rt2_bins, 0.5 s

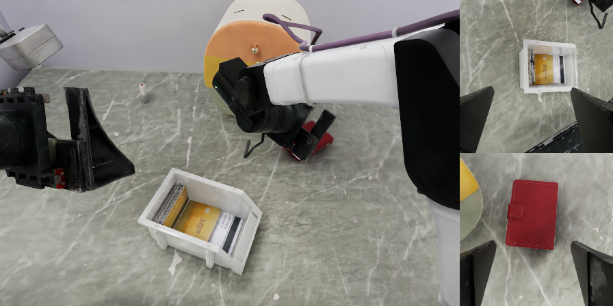R 427 -169 74, 55 -66 -51, -77 -64 -1, 92. L 222 143 213, 67 -50 -55, -36 -87 34, 92. Camera -14 -20 501, 66 -1 -75, 1 -100 3

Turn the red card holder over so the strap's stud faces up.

0 129 128 126 128 128 128 0 128 128 128 128 128 128 1
